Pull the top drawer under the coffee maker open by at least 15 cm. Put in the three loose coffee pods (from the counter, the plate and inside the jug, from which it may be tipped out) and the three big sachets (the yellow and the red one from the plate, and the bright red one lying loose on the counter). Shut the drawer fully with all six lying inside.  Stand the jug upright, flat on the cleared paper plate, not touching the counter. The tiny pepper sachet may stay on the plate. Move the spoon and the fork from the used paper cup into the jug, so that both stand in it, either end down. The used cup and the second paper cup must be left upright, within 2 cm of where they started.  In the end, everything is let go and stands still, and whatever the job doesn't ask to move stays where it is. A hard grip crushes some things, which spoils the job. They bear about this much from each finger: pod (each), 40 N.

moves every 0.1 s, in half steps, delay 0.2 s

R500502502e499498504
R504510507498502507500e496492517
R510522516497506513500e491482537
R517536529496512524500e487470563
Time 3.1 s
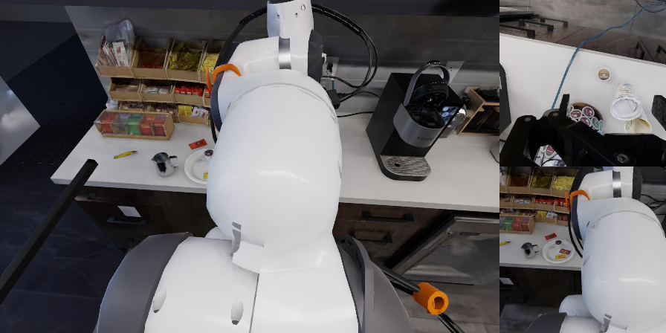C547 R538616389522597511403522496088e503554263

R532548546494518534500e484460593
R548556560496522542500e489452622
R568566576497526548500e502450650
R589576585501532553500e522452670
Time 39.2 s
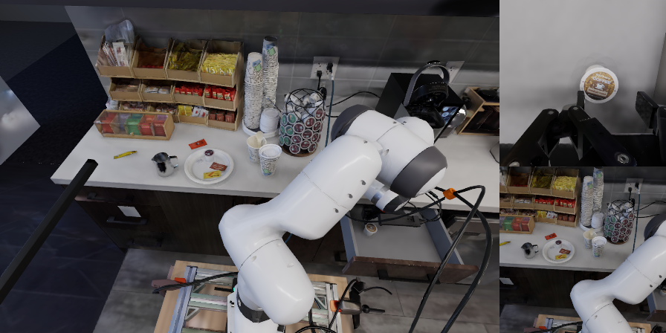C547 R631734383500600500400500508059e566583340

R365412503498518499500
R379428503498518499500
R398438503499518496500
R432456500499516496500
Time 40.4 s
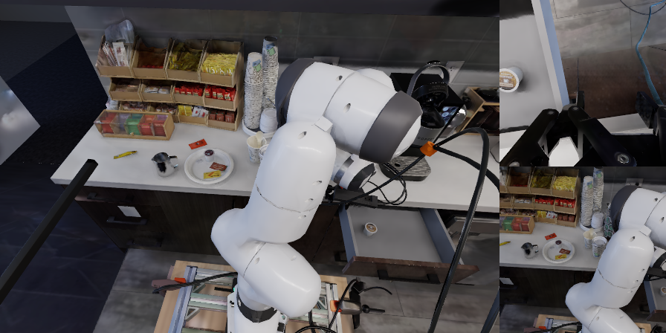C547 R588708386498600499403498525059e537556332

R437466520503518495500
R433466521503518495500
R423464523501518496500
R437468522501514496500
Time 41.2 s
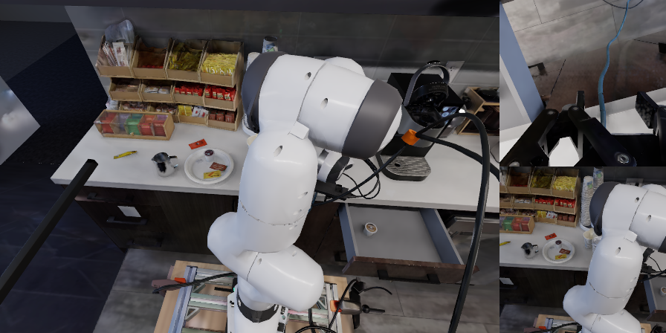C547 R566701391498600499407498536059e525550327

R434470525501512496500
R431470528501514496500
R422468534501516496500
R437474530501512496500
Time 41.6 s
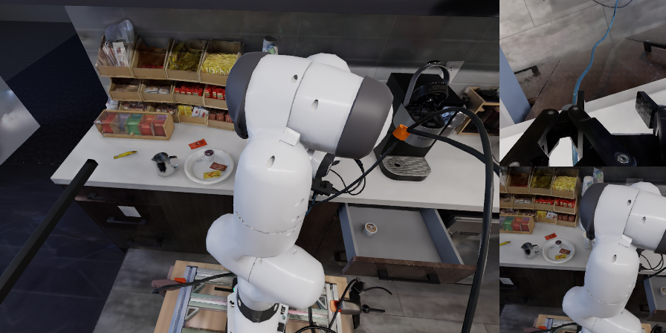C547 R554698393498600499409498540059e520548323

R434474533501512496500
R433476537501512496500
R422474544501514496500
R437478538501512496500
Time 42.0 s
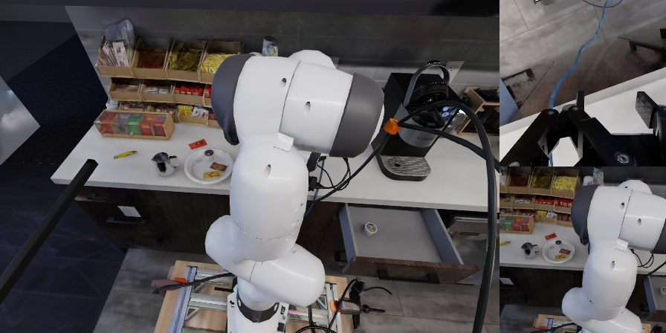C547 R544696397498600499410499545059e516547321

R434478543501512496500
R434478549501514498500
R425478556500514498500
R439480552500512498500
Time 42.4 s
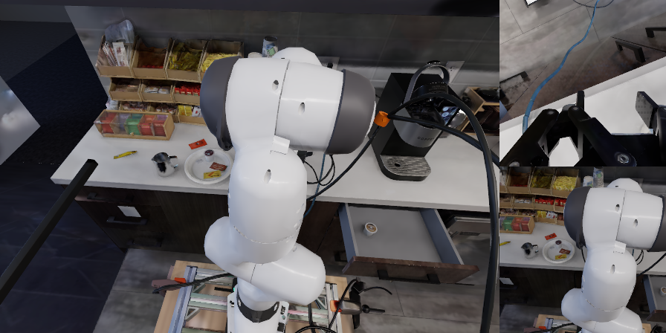C547 R533694400499600500412499548059e513546320

R436482559501512498500
R433484564501512498500
R425486570501514498500
R437490563500512498500
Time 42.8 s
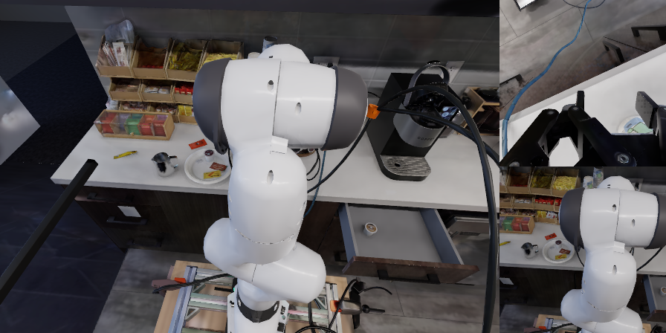C547 R523692405499600500414499552059e511546321

R434494568500512498500
R431498573500512500500
R423498581500512500500
R435500572498510500500
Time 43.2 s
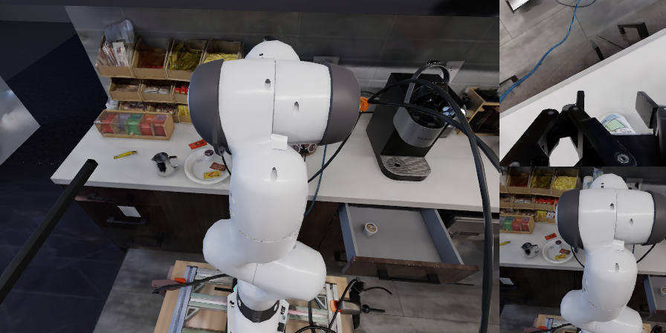C547 R513690410500600500417500555059e510547322

R434502574498514500500
R431504577498516500500
R422504583500518498500
R434504574500516498500
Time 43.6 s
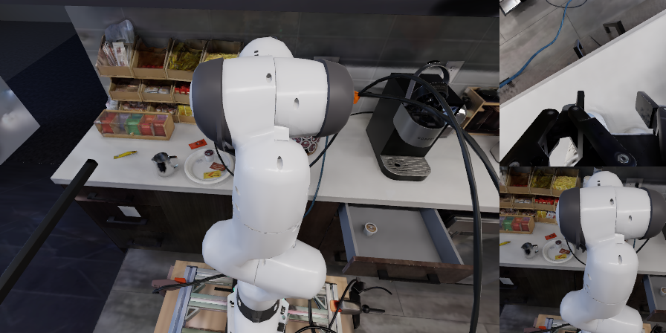C547 R505689416499600500418499558059e510548326

R432506577500516500500
R431506579500518500500
R425506587500520500500
R436508576498516499500
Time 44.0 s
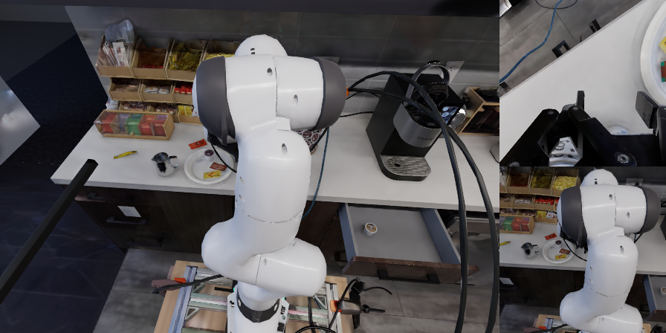C547 R494688424500600500422499563059e509550332

R433510578498516499500
R430512583500516498500
R424512591500518500500
R437512578500516500500
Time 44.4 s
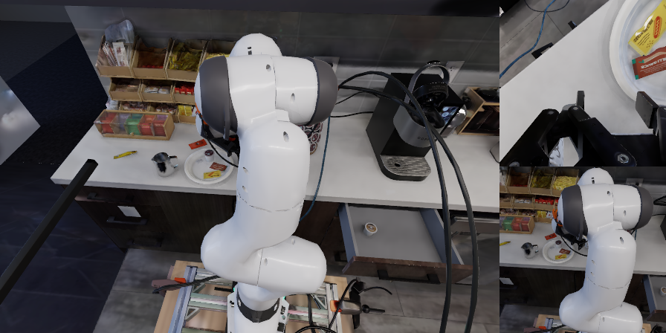C547 R485688431499600500426500567059e509553338

R435514580500516498500
R436514584500516498500
R428514592500518498500
R442516580500516498500
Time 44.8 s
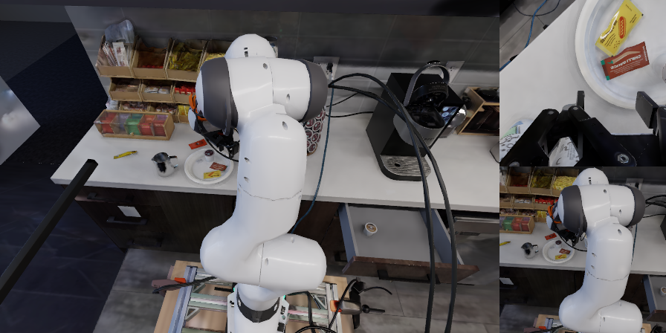C547 R475688439499600500430499571059e507557345

R441518585499516496500
R439520587499516496500
R433520595501518496500
R445520584501516496500
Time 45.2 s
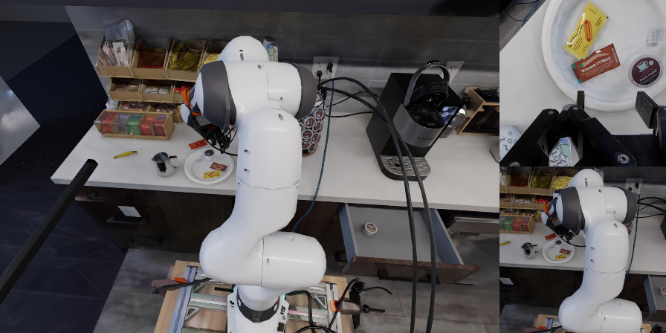C547 R466688447498600499434499575059e505561352

R443524584501516496500
R442524589501516496500
R433524597501518496500
R445524584501516496500
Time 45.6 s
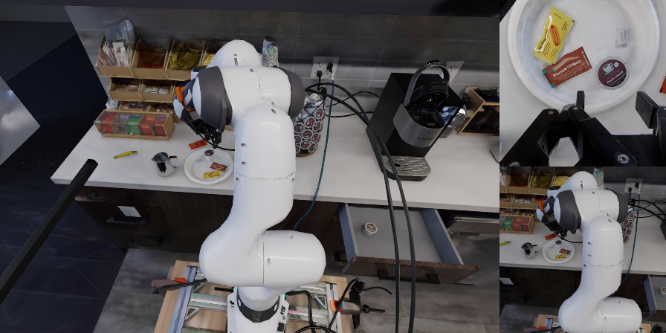C547 R459688454498600499437499578059e502566357

R443526586501516496500
R442528591500516494500
R435528596500518494500
R445528586502516493500
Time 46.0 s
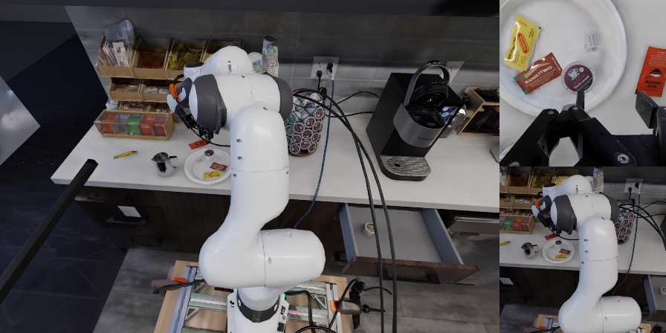C547 R449689463497600499441499581059e498575364

R450538580502514493500
R458544572502514493500
R464546569502514493500
R468544563503512495500
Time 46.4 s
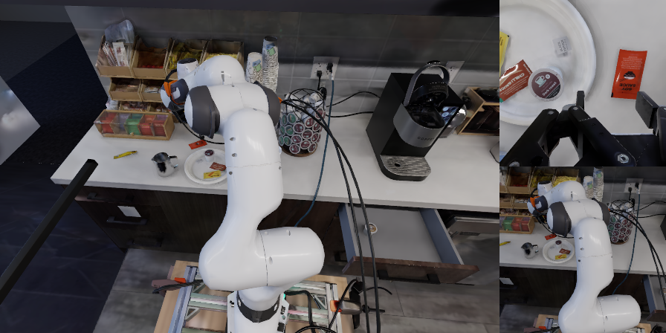C547 R442690472497600498445500584059e493584370

R471542557505512495500
R479536547504510493500
R484534537504510493500
R491534529502508493500
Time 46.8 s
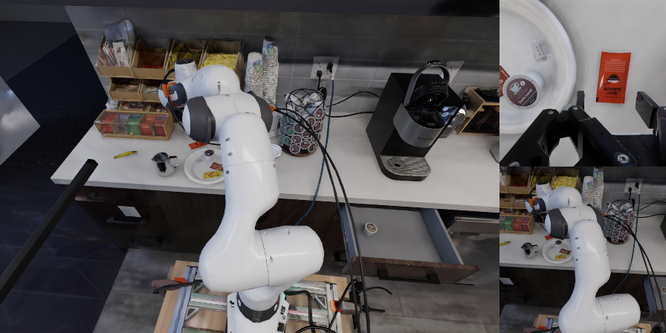C547 R437693477497600498447500585059e489593374

R494536526502508493500
R498538523502506493500
R497540521504506493500
R497536519504506493500
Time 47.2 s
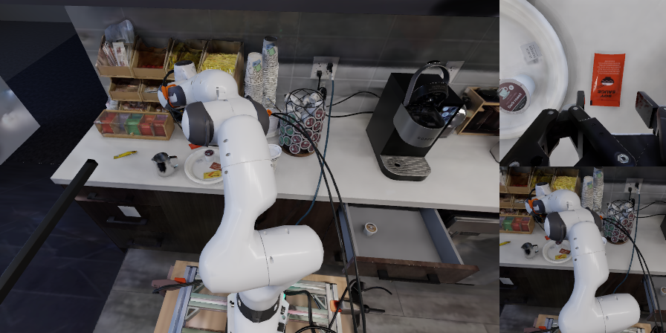C547 R436696479497600498448500586059e488597375

R497528519504506493500
R497522519504506493500
R497520519504506493500
R499520519504506493500
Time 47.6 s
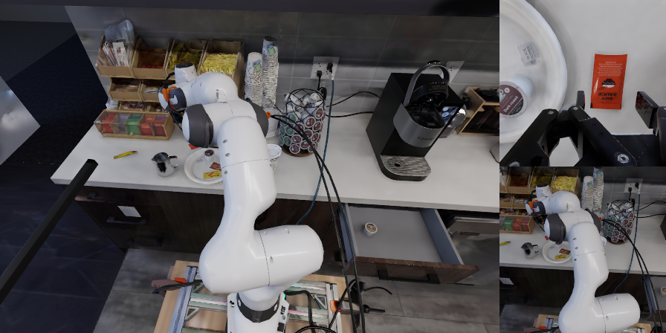C547 R436698479497600497448501586059e487599376

R498520517504506493500
R498518515505506495500
R497510513503504497500
R499500511
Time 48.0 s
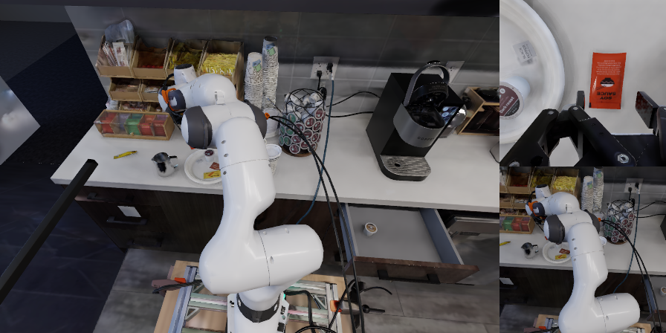C547 R436700480499600498449501586059e486600376

R500494508
R503494503
R502496500
R503498495
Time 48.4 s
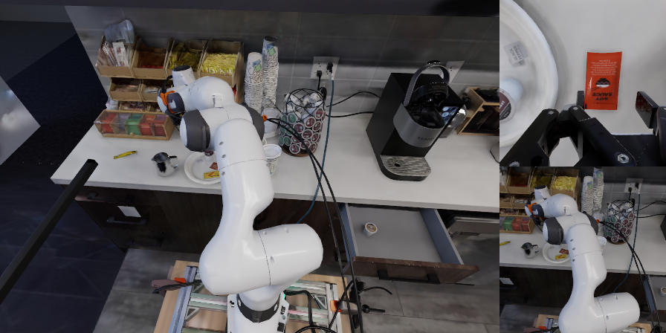C547 R435701482500600500451500587059e485603376

R503500495
R503500495
R501500496
R501500496
R501500496
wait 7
R500496498
R498496499
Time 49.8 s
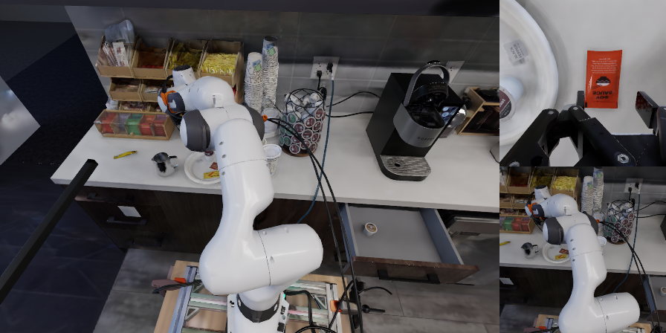C547 R436701482500600500451500587059e485603377

R498496499
R497516497
R497534497
R497544497
R495548503
R494548510
R495546514
R496540516
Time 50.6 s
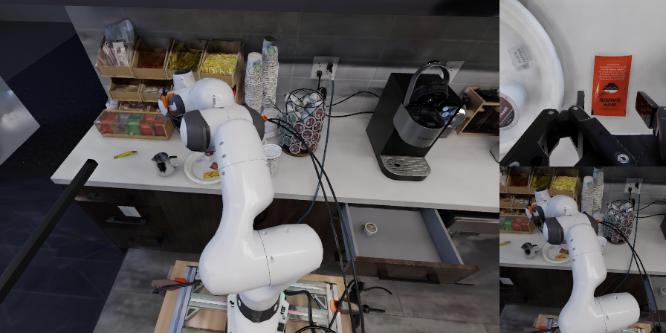C547 R436705479500600498450502587059e485603377

R496534516
R496532517
R496532517
R497532519
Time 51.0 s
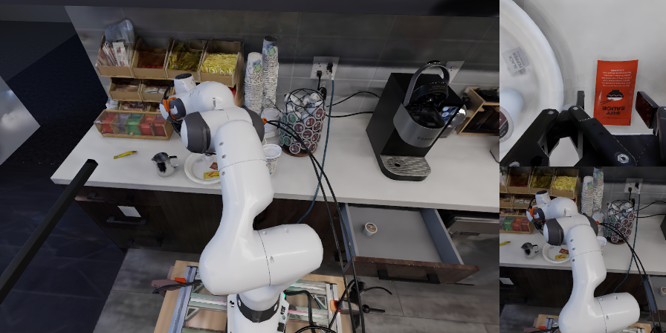C547 R436709479500600497450502587059e485605377

R497530519
R497524519
R495518520506500500500
R495514520506500500500
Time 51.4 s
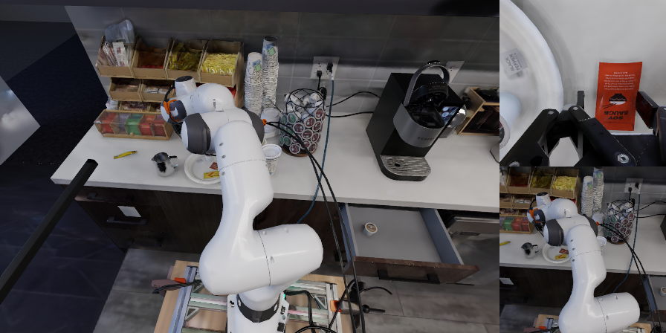C547 R436712479500600497450502587059e485606377

R495514520
R497514519
R496512517
R495510514
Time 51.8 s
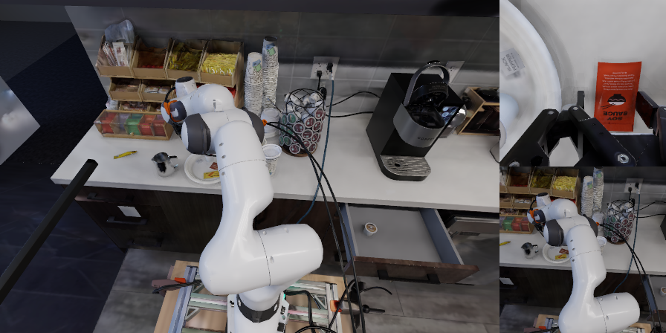C547 R436712479500600498451501587059e485607378

R494504510
R493500506502500500460
R497498503500500500460
R498498500500500500460
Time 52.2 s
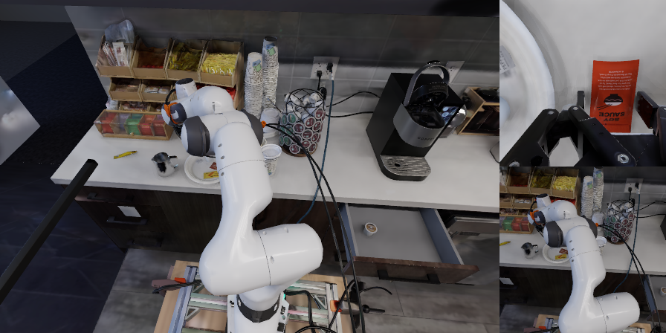C547 R436714481500600500451500587058e484608378

R503496497498502500460
R505498497498502500460
R505498497498502500460
R503498495498502500460
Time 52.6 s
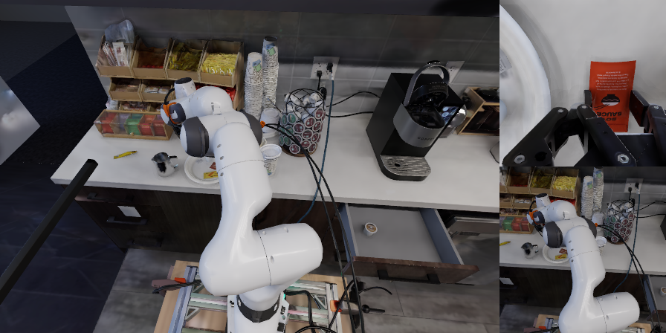C547 R435713481500600501450499587046e484609378

R503498495
R503498495
R503498495
R503498495
R503498495
R503498495
R503498495
R503498495
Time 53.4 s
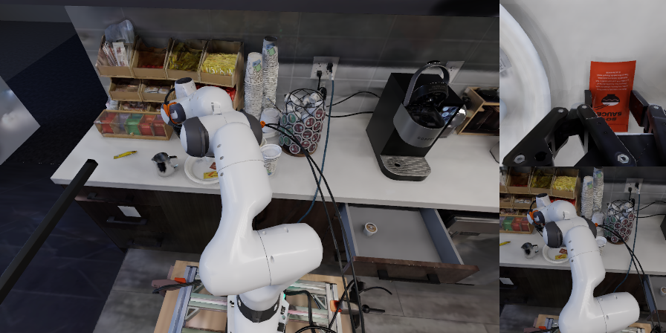C547 R435713482500600501451499587045e484609378

R503498495
R503498495
R503498495
R503498495
R501498496
R501498496
R501498496
R501498496
R499498496
R499498496
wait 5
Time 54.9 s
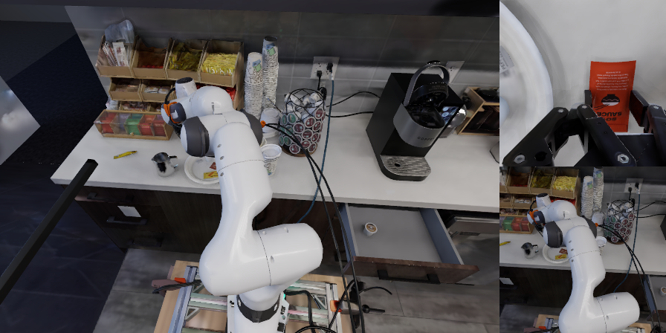C547 R436713481500600500451500587045e484609378

hold
hold
hold
hold
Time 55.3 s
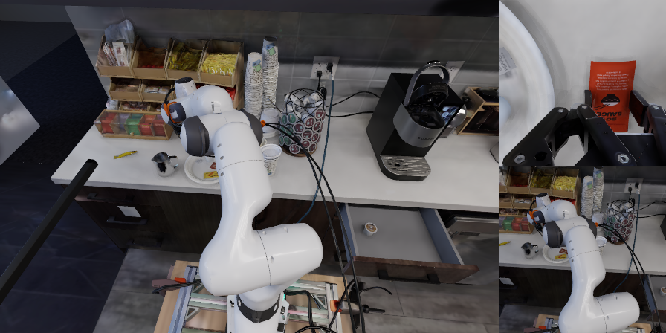C547 R436713481500600500451500587045e484608378

hold
R500474502
R500448500
R518416475500496500490
R538396447498492500490
R557410422498488499490
R566432409498486500490
